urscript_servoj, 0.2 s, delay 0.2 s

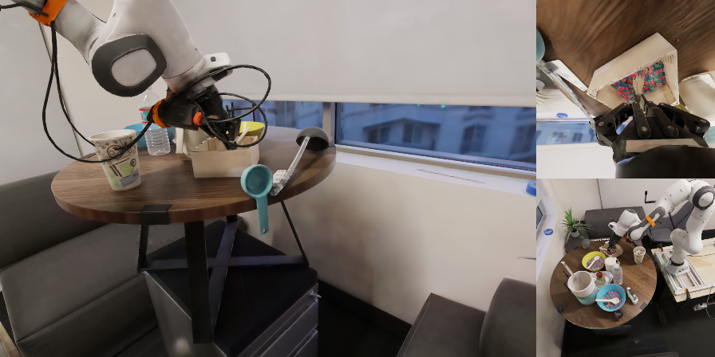R joints 20 -9 -33 -143 12 165 -24, 567 -122 54, 53 2 -85, -1 100 2, 10. Camera 95 -598 223, 73 57 -37, 60 -80 -6
servoj([0.3549, -0.1651, -0.5815, -2.4879, 0.2012, 2.8776, -0.4214])
rq_move(225)

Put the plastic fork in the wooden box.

servoj([0.3673, -0.1590, -0.5927, -2.5019, 0.2340, 2.9245, -0.4606])
rq_move(255)
